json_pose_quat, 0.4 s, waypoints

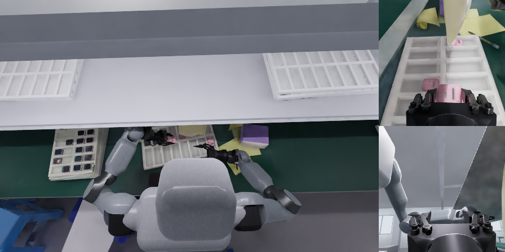R 299 -52 281, 0 89 45, 100 0 0, 66. L 435 86 108, 9 -69 -72, -99 -15 2, 50. Camera 6 -33 1343, 39 1 -92, -2 -100 -2
{"right": {"position": [0.299, -0.052, 0.281], "rotation": [0.600, -0.370, -0.371, -0.604], "gripper": 0.066}, "left": {"position": [0.435, 0.086, 0.108], "rotation": [0.255, 0.704, -0.601, 0.278], "gripper": 0.050}}

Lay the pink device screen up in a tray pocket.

{"right": {"position": [0.300, -0.053, 0.281]}, "left": {"position": [0.358, 0.074, 0.172], "rotation": [0.404, 0.607, -0.539, 0.422], "gripper": 0.038}}
